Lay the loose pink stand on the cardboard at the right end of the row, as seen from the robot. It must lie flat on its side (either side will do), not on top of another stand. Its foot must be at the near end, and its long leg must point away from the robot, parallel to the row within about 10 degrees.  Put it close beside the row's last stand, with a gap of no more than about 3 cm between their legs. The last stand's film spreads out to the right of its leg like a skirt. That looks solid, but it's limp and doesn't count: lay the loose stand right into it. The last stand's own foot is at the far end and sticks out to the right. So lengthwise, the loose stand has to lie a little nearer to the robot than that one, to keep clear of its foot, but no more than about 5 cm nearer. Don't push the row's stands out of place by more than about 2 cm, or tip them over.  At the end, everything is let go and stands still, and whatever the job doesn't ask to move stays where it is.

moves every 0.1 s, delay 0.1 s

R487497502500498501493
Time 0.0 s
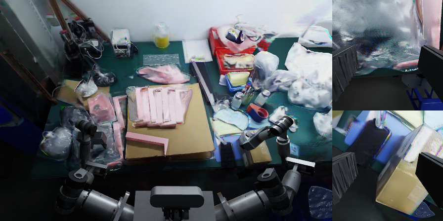C557 R621770370497597522578488561072e660752334 L398792369503600501600497502072e394775329

R474493504501496503492 L502500501
R454491507502493504500 L502500501
R441490509503491505500e467495535
R436491510503490506500e465493532
R438493508502491505500
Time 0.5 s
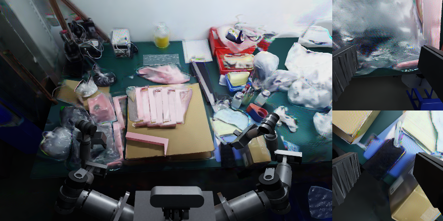C557 R600768372488597522571492570065e648752345 L398792369503600501600497502072e394775329

R436495508502491505500
R436496508502491505500
R437498508502492505500
R437499508502492505500
R437500507502492505500
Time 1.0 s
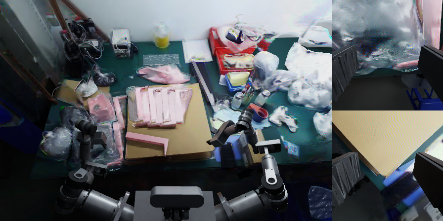C557 R566767375476595522559496581065e625753355 L398792369503600501600497502072e394775329

R437501507501492505500
R438503508501492505500
R438504508502492505500e459504498
R438506507502491505500e458506495
R437507506501491505500
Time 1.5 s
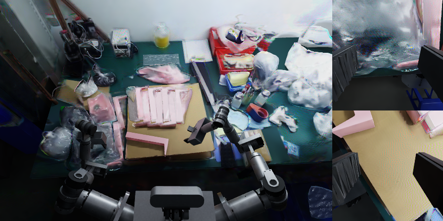C557 R532770378464591519545499589065e605754356 L398792369503600501600497502072e394775329

R438508507501491505500
R439509507502490505500
R440512508502489506500e466504488
R440515508501488507500e465504485
R454514505500490506500
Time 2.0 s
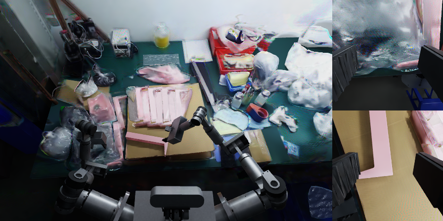C557 R499777382451586513525500597065e588755352 L398792369503600501600497502072e394775329

R469511505501492505500
R485506504501496502500
R497500502
R500497502
R501497503
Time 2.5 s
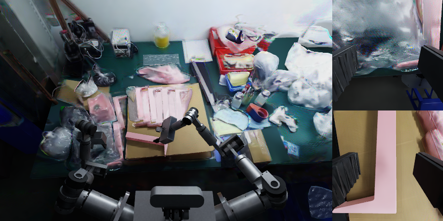C557 R487781383445583509515500599065e582756349 L398792369503600501600497502072e394775329

R501497503
R501497503
R500499501
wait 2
R493507501
R485514501
R481522500
R480526501500501500500
R482530501
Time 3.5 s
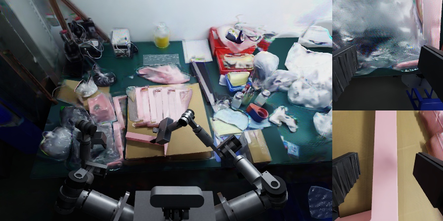C557 R481787384445583509516500599065e579756347 L398792369503600501600497502072e394775329

R483531501
R489523500e490505490
R495514499e494504492
R498506499
R500502500
